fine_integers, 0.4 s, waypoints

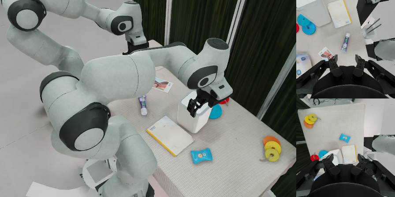R 340 -259 312, 2 0 -100, -100 3 -2, 85. L 320 201 227, -6 -20 -98, -98 20 2, 62. Camera -205 -661 1092, 38 55 -74, 83 -56 1
33957,-25867,31228,-21799,22452,-209,8493,32002,20066,22681,18718,-22935,1771,6219

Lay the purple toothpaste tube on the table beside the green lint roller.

33957,-25867,31228,-21799,22452,-209,8493,30222,12021,8658,13641,-22309,4057,6200
